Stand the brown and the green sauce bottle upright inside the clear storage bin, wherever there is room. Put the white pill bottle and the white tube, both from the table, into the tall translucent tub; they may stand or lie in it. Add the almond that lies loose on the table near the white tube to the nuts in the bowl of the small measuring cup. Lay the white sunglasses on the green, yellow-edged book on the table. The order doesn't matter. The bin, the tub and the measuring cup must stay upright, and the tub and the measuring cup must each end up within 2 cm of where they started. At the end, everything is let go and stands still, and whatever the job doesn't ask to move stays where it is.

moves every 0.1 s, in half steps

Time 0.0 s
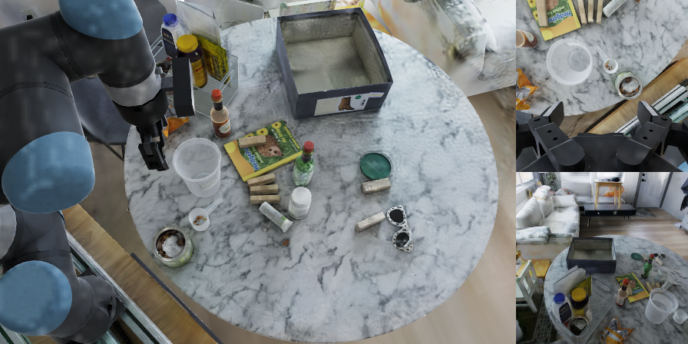C564 R457643331501600499512498401085

R507508519502508500500
R511516539504516499500
R518524560502542502495
R519528566500562502495
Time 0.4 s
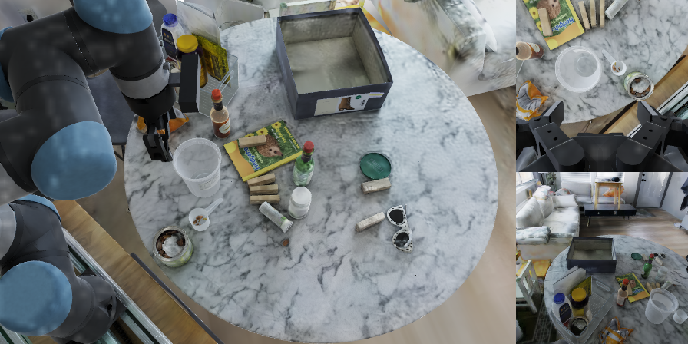C564 R459646338501600500495500400082

R522530572500578502491
R522532572500582500500
R522530572500584500492
R520532572500584500500
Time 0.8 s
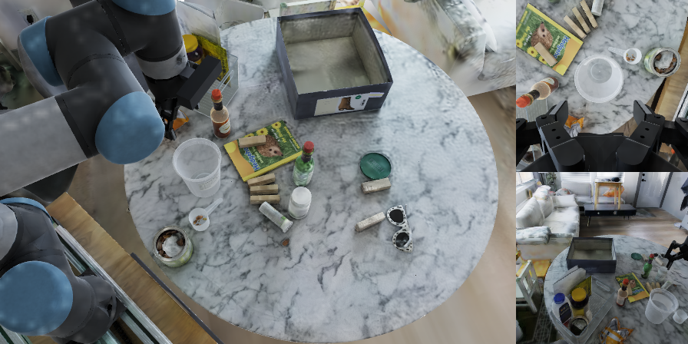C564 R464651351500600500445500416074

R520530572500582500492
R522532572500582500495
R522530572500582502491
R522532572500584502500
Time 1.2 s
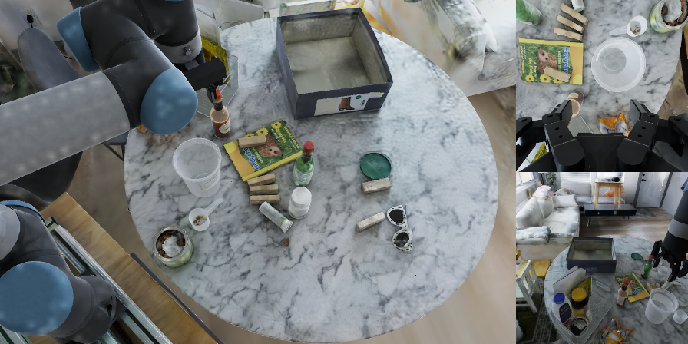C564 R468657364500600500410500456065

R520530572500584502492
R520532572500584500500
R520530572500582500492
R520530574500584500495
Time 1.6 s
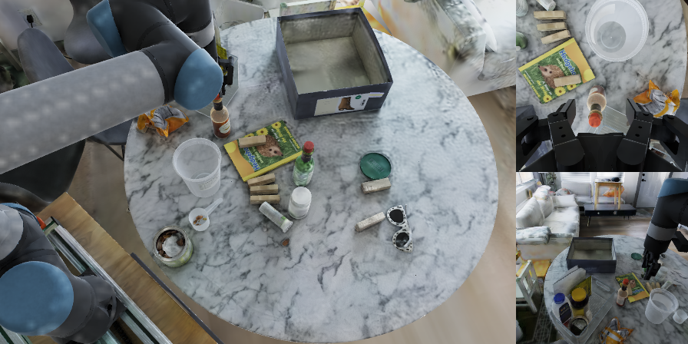C564 R472662378500600500400500509056

R520530574500580500492
R520532572500576500500
R516534554498550502500
R511536539498528502500
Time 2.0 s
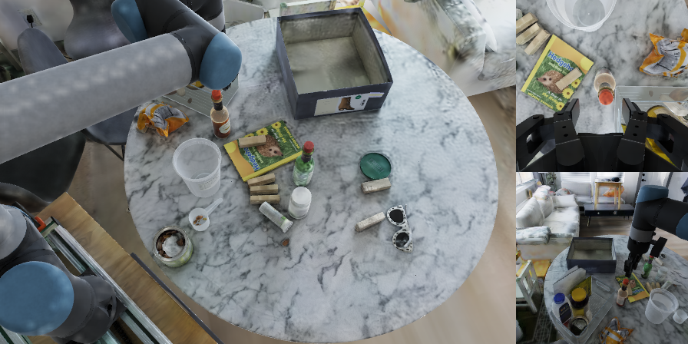C564 R476667389500600500412500548050

R502526518500508500500
R499514508
R496504501
hold
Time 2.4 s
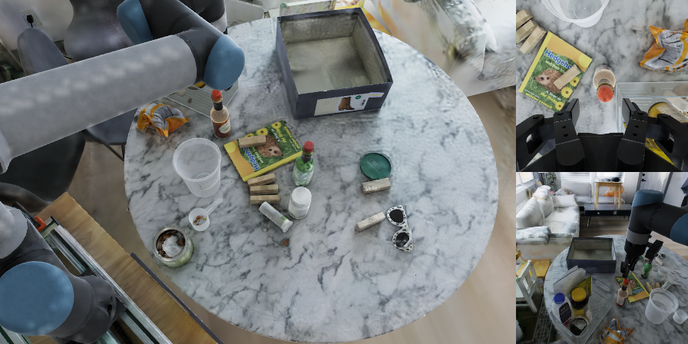C564 R477669391501600500414500551050

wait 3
R494522501
R490540501
R490562501
R494570501
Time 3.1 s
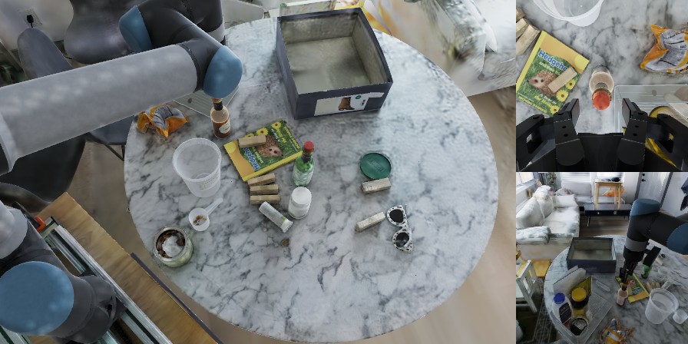C564 R475677391501600500414500551050

R498562500
R498546500
R500532500
R500528500
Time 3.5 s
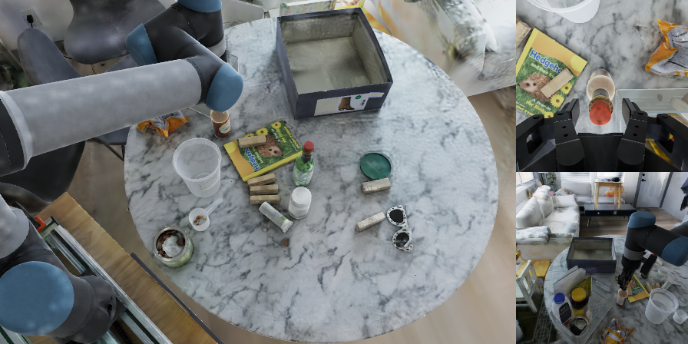C564 R475685392501600500414500551050

R500516498498500502483
R500508498498500502483
R500502498500500500477
R500500500500500500492
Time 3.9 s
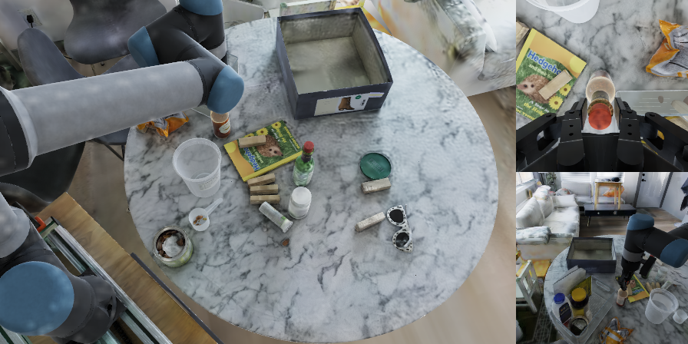C564 R475686392500600500414500551030

R500500500500500500467
R500498500500500500474
R502498500500500500474
R500498500500500500474
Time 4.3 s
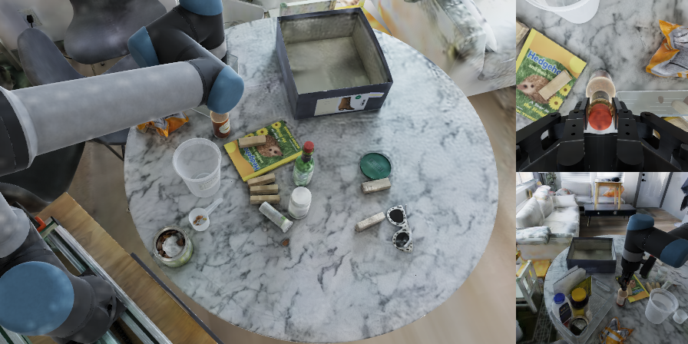C564 R475686392500600500414500550026

hold
hold
hold
hold
R500476500
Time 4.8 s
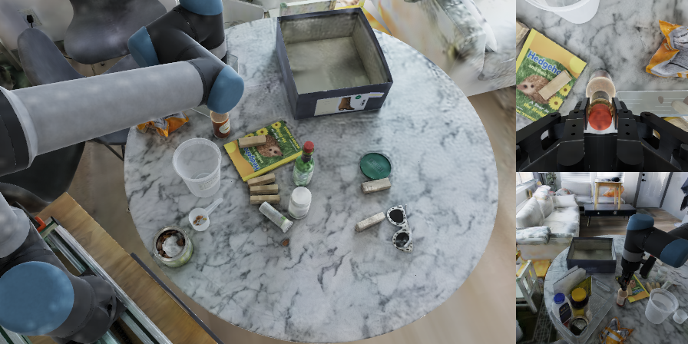C564 R475686391500600500414500550026

R502454500
R508412503
R515388506
R534370515
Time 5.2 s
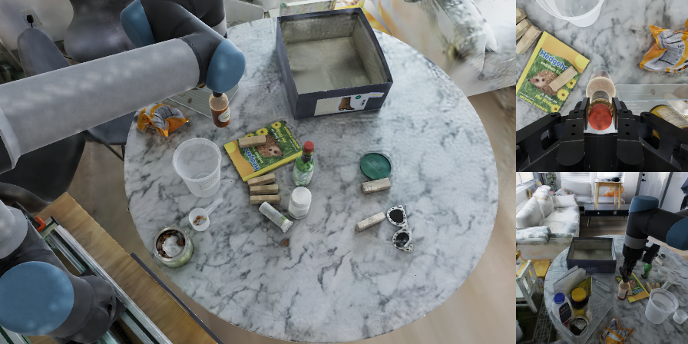C564 R477670392500600499414500550026

R548372526
R549384546
R537400562
R504430586
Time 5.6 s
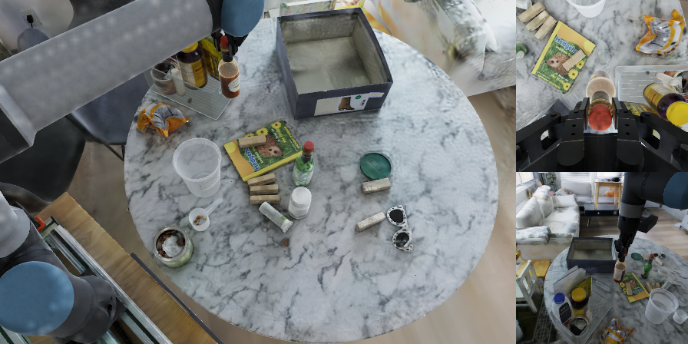C564 R484649401500600500414500551026

R478450604
R451482610
R442500605
R450520576
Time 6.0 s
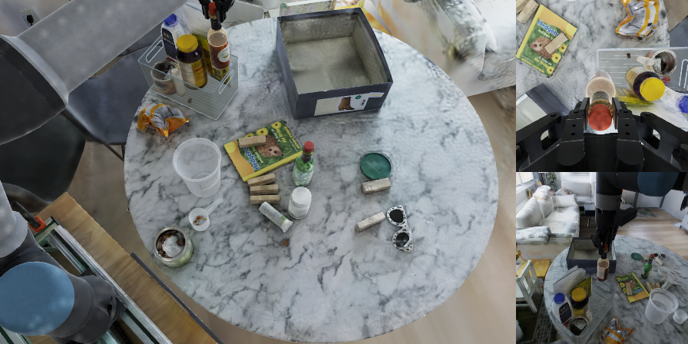C564 R476645420500600500414500551026

R465526551
R485522520
R493512511
R498504502
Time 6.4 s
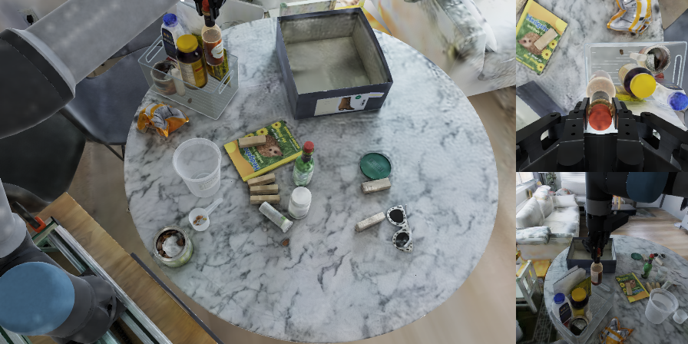C564 R473648424500600500414500551026

R498504502
R498504502
R500504502
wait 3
R503522504
R505544505500496500490
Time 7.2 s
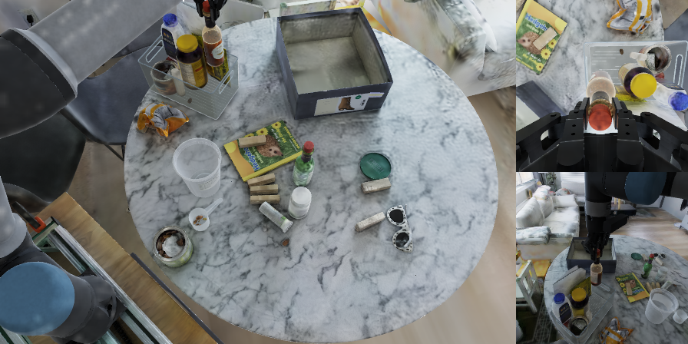C564 R473650425500600500414500550026

R503574506
R502588502
R500596500
R500596500
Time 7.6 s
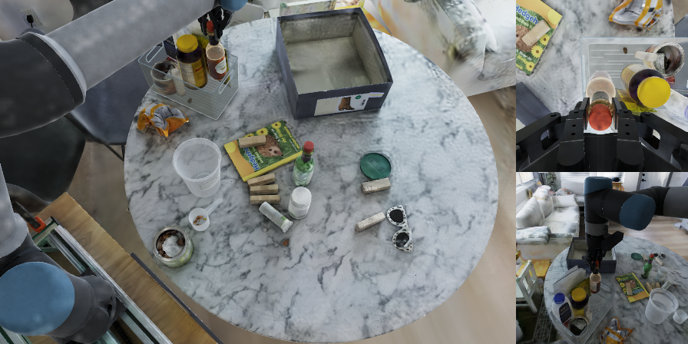C564 R473666425500600500413500549026

R500594498
R500592498
R500572498
R500554500
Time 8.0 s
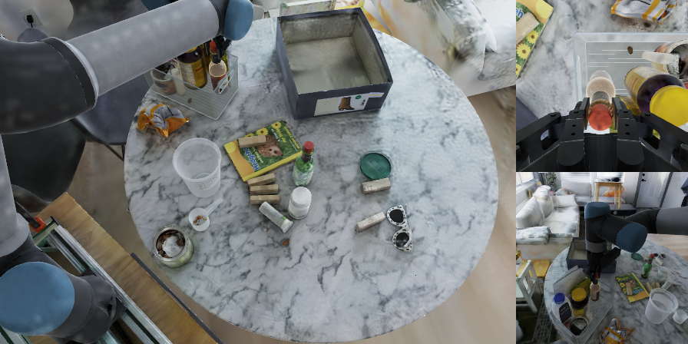C564 R473680425500600500413500549026

R500534498
R500530498
R500518498
R502510498
